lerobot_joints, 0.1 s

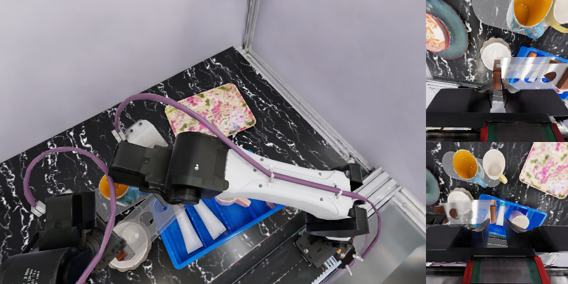R joints 48 120 136 -82 17 34, 320 4 247, 48 10 -87, 19 -98 -1, 36. L joints -27 91 90 -73 -12 -37, 282 183 199, 33 7 -94, 21 -98 0, 19. Camera 153 2 757, 35 -24 -91, -56 -83 0
{"right_j1.pos": 47.9, "right_j2.pos": 120.1, "right_j3.pos": 136.3, "right_j4.pos": -81.9, "right_j5.pos": 17.2, "right_j6.pos": 33.6, "right_grip.pos": 42, "left_j1.pos": -27.0, "left_j2.pos": 91.2, "left_j3.pos": 89.5, "left_j4.pos": -73.5, "left_j5.pos": -11.9, "left_j6.pos": -36.9, "left_grip.pos": 23}

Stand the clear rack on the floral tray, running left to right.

{"right_j1.pos": 47.8, "right_j2.pos": 120.0, "right_j3.pos": 136.2, "right_j4.pos": -82.1, "right_j5.pos": 17.5, "right_j6.pos": 33.7, "right_grip.pos": 42, "left_j1.pos": -28.5, "left_j2.pos": 93.0, "left_j3.pos": 90.7, "left_j4.pos": -72.3, "left_j5.pos": -12.9, "left_j6.pos": -37.3, "left_grip.pos": 0}
